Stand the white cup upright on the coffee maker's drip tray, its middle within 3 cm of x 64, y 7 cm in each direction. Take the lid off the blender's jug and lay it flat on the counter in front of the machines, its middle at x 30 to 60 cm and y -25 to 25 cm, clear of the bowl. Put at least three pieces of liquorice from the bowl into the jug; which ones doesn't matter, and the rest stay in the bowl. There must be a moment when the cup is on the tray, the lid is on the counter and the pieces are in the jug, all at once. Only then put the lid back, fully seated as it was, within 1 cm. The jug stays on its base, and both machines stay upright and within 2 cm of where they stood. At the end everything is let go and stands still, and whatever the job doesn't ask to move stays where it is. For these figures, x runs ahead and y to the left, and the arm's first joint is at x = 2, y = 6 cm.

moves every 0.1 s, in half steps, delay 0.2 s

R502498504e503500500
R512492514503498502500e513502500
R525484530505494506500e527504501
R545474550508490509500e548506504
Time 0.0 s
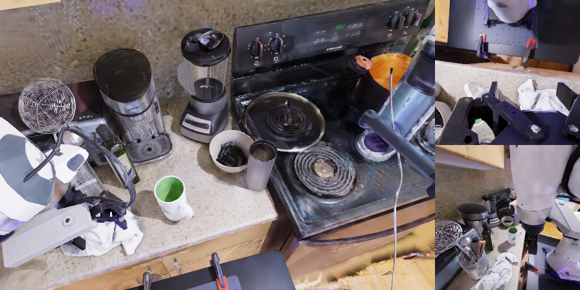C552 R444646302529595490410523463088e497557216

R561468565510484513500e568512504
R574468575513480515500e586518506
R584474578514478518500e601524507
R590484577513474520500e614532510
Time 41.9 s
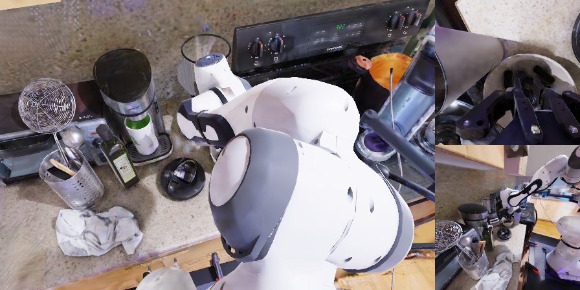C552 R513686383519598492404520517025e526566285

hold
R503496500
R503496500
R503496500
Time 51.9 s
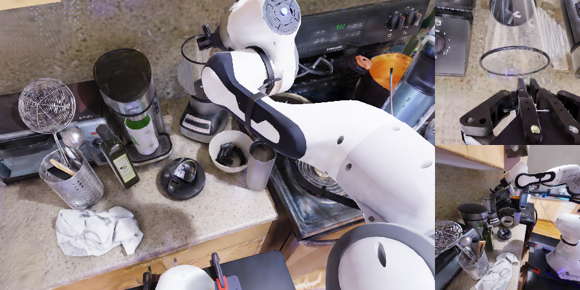C552 R495612427464561570410498456014e550580269

R479540590502500497490
R483534578
R489536560498500496490
R497536543495502494490
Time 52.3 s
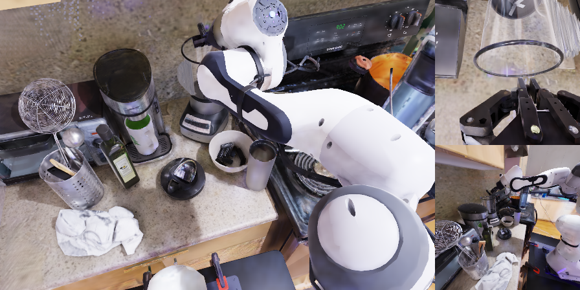C552 R491617436463560571411498455014e548582279

R504538534492502494490
R506538528492502494490
R506534525493502492490
R503530525493502492490
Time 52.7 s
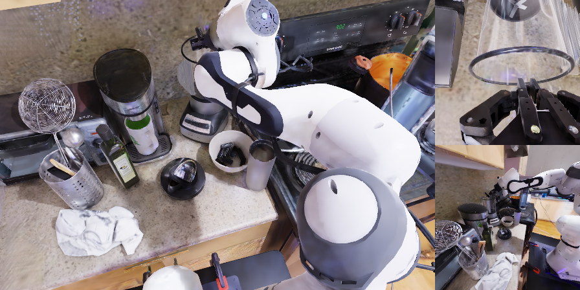C552 R490623440464563569411498455014e546583284

R502528524493502492490
R502526524493502492490
R503524525493502492490
R504522524493502492490
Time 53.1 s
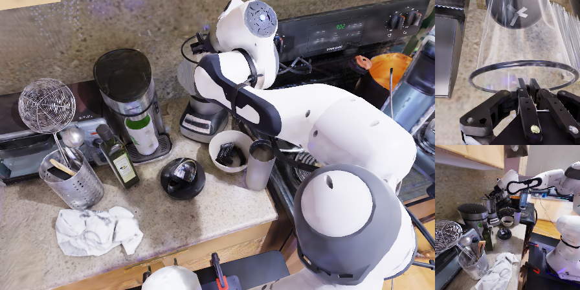C552 R490627440464565567411498455014e546583285

R504516524495502494490
R504512524496502495490
R503508522498502493490
R503506522498502493490
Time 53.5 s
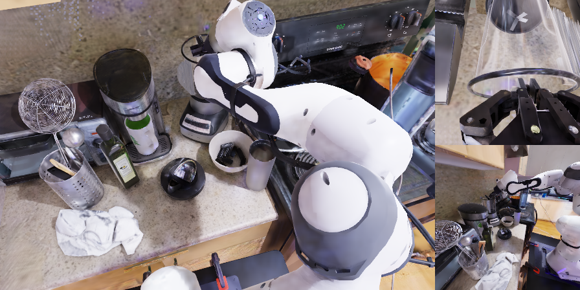C552 R490629440465567566411498455014e545584286

R503506522499502494490
R504506521
R503506520
R502504514
R502500507
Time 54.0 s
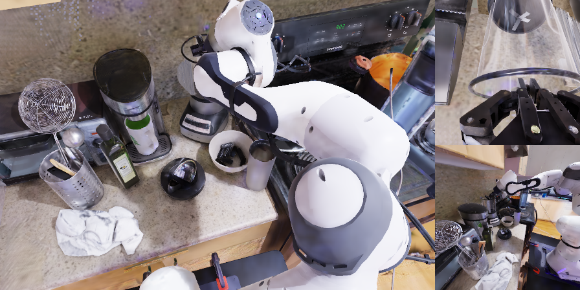C552 R490630442466568566411499455014e545584288

hold
hold
R502500497
R501502496
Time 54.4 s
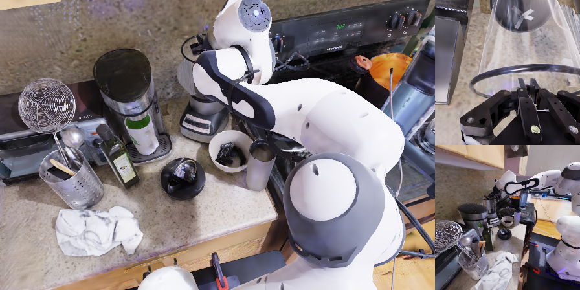C552 R490630443467568566410500455014e544584289

R501502496
R501502496
R501502496
R501502496
R501502496
R500502497
R498500496
R498500496
R498500496
R498500496
R498500496
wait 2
R498496499
R497496500
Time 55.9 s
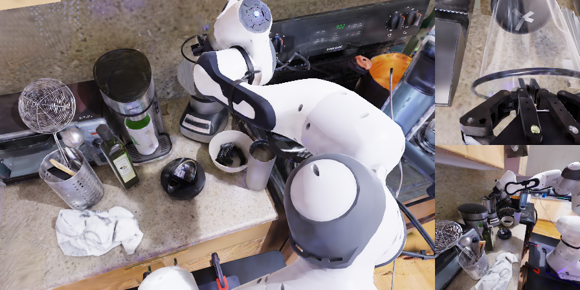C552 R491630443468568565410500456014e544584289

R497496500
hold
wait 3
R500500500500500500518
R500500500500500500518
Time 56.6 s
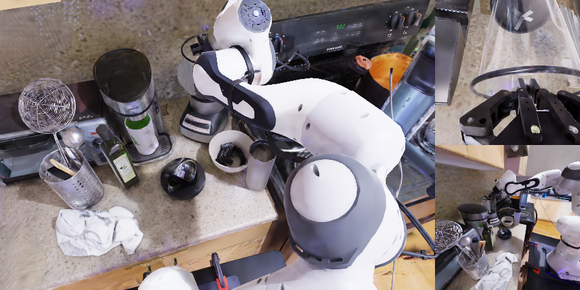C552 R490630443468568565410500456014e544584289

R500500500500500500518
R500500500500500500508
hold
hold
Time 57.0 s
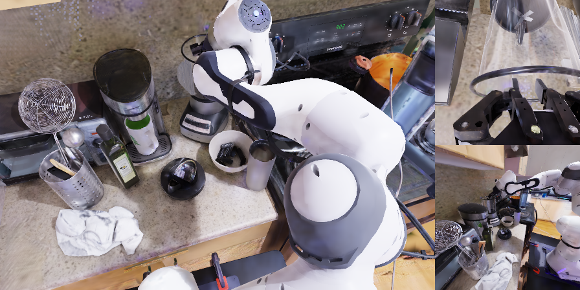C552 R490630443468568565410500456032e544584289

hold
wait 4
R511462476508500506500
R522422449517500511500
R533420424511504509500
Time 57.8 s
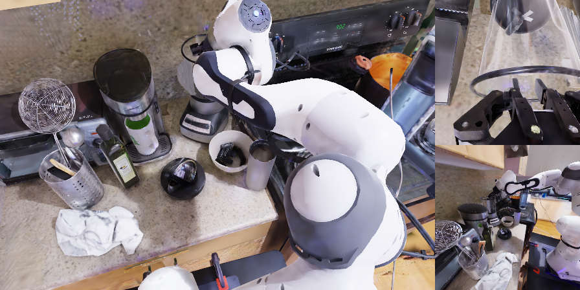C552 R490629443467568566410500456031e544584287

R540436409502508507500
R536460404493510502500
R519484429492506501500
R518504428480508500500
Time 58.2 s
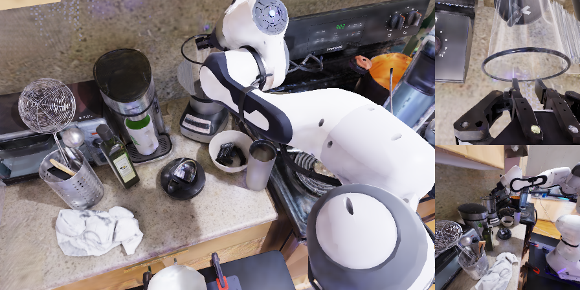C552 R496618434467563571409500458031e548581277

R519518423471512498500
R522520419467514497500
R528528415464516495500
R532538413461518492500
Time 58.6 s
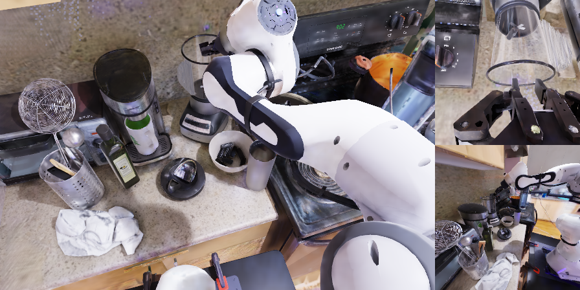C552 R500617423471568567407498462031e548577266

R526538427464516495500
R523550434462516493500
R521560437461518495500
R516554447465516496500
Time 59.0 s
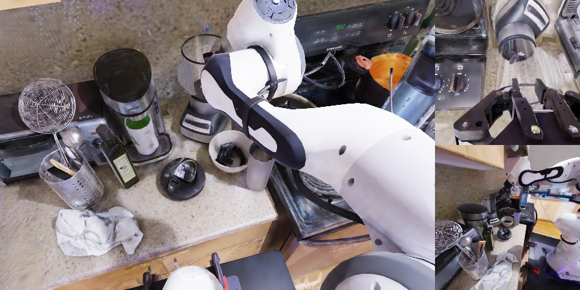C552 R505622411480580557404497471031e545573259

R514562453465516496500
R513568454464516495500
R512568461465516496500
R511576466465516496500
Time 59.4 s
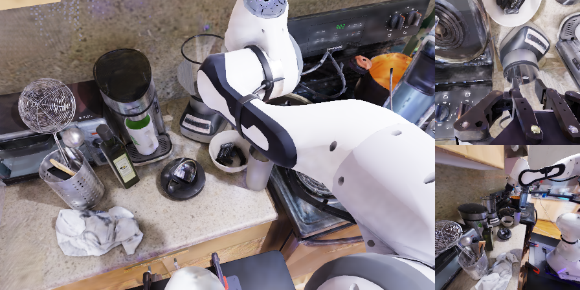C552 R508631404487589544402496479031e542569258

R510582470465518496500
R507582475465516496500
R503584477465518493500
R503584480465518490500
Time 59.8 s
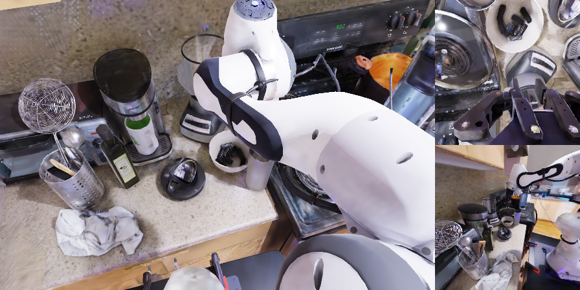C552 R511643398494595531401498488031e537566261

R501568486467516490500
R502566491468518483500
R502566494467522474500
R501568496467524467500
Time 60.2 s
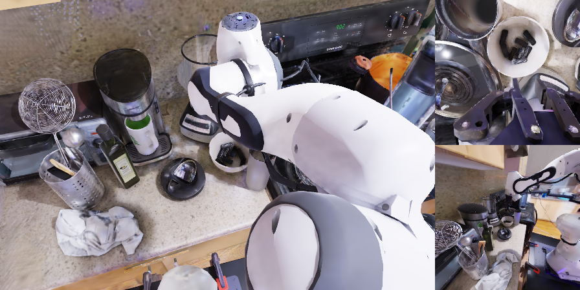C552 R512657393502599516400503496031e532564269

R500564500469522461500
R502560504471520455500
R504558505474520455500
R504540508482514468500
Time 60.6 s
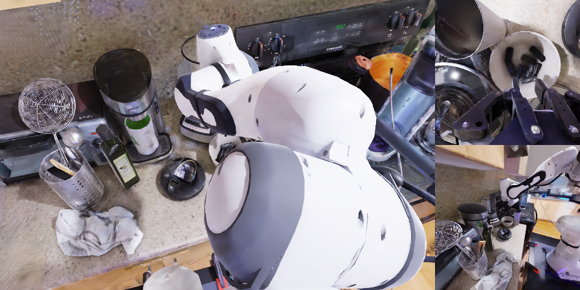C552 R512670390518598499402518505031e525563281

R507540508486510479500
R511540509490508490500
R515544507489508494500
R509546507490506497500
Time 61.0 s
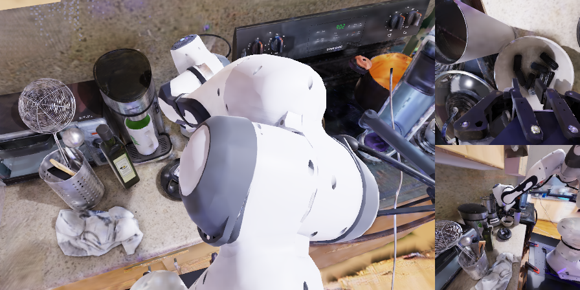C552 R513676389536593490408537509031e519565290

R502542507490506500500
R495538509492504501500
R495532509493504499500
R495530509493502499500
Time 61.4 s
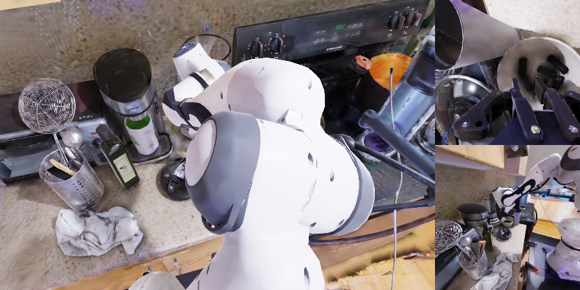C552 R516681389539591487409540511031e520567293

R495528509491502498500
R495528509493502499500
R494522511493504499500
R494518511494502501500
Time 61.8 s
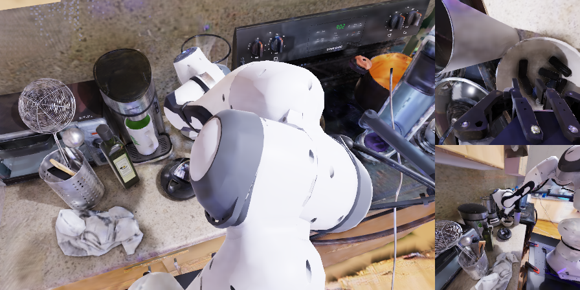C552 R517684388540590486410542511031e521569295

R494514511494502501500
R491512511493502502500
R491512511493502502500
R491512511493502502500
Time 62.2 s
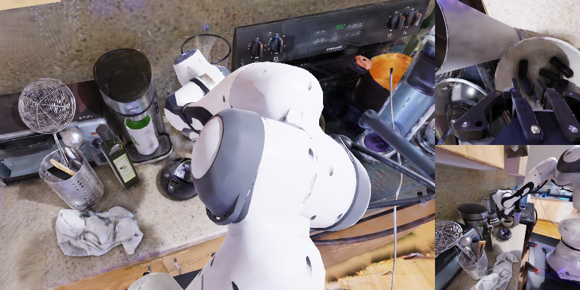C552 R517685388541590485410543511031e521569296

R490512510
R492510507
R496504505
hold
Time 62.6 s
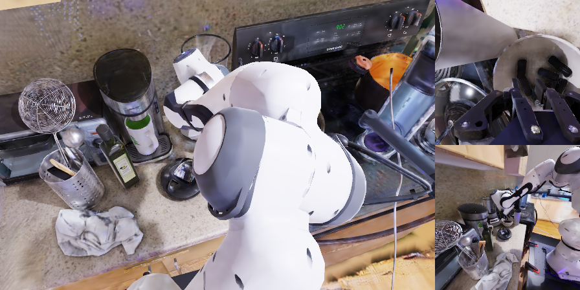C552 R516686389541590483410543511031e521571298

R503496500
R502494497
R502494497
R501496496
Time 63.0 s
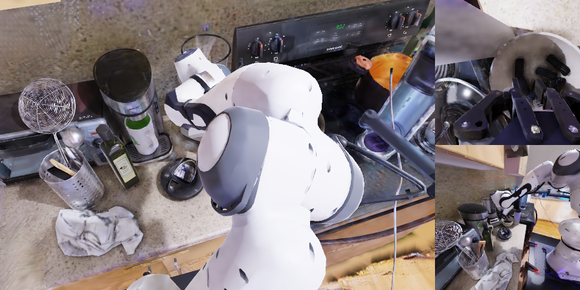C552 R516687390540590482410542512031e522573299

R501496496
R501496496
R501496496
R501496496
R501496496
R501496496
R501498496
R499500494
R498500496
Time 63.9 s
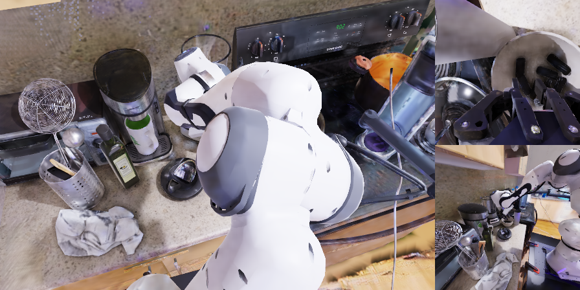C552 R516686390540590482410542511031e522572299

hold
hold
hold
hold
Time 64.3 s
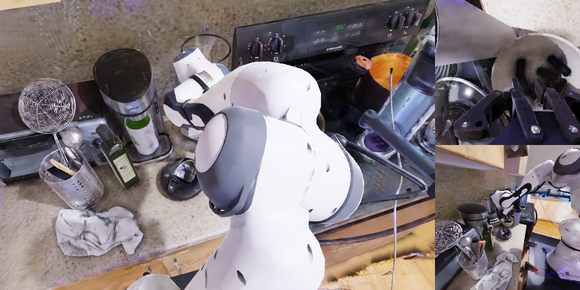C552 R516686390541590482410543511031e522572299

R508528493503506502500
R516550489503510502500
R517560488504510501500
R519566492506510502500
R516562499506506502500
R515558504507504501500
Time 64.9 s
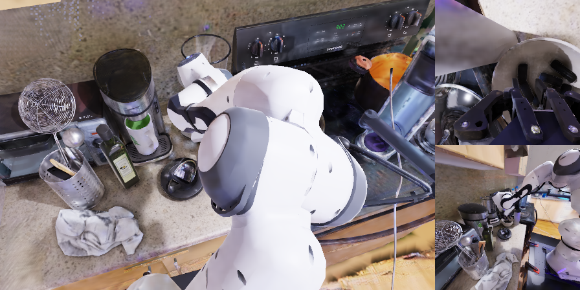C552 R518690387540590481410542512031e522573299

R512550507506504499500
R508544509506504499500
R504536511506504499500
R503534512506504499500
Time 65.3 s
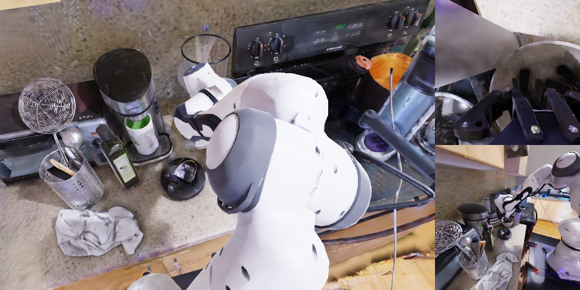C552 R521696385539590480410542513031e524574299

R504532511506504499500
R506534512506504499500
R507536511506502499500
R504534511506502499500
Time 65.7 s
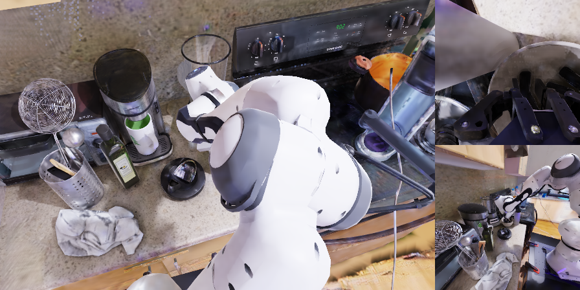C552 R521698385539590480410542513031e525575300

R501530511506502499500
R500524513506504499500
R499520514507504498500
R499518514507504498500
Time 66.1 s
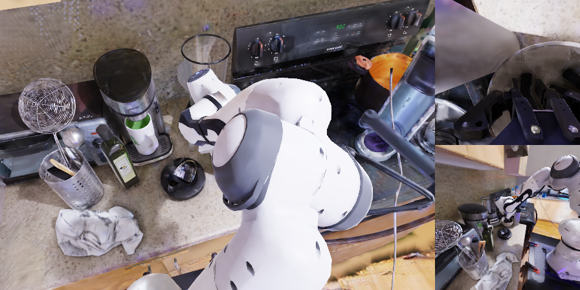C552 R522700384539590480410542513031e526576300

R499518512
R497516508
R499510504
R500502503
